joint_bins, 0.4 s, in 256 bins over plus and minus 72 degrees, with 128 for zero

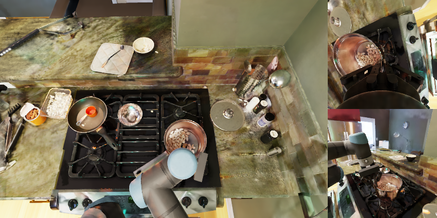R joints -238 -111 137 -126 -81 50, 329 -199 173, 23 -6 -97, -93 28 -24, 6. Camera 182 -134 915, 46 0 -89, -1 -100 0

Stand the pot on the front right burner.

128 132 134 117 127 130 0
